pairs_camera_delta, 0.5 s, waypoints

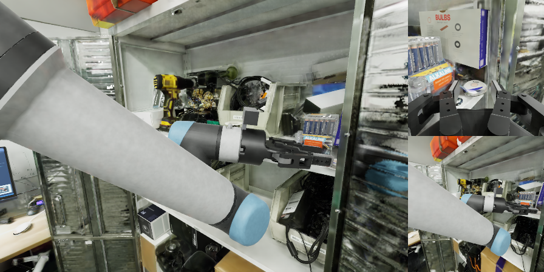R 227 39 403, 98 12 -13, -16 22 -96, 47. Camera 473, -3 -98 -21

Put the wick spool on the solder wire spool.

position x=+21 y=+10 z=+1
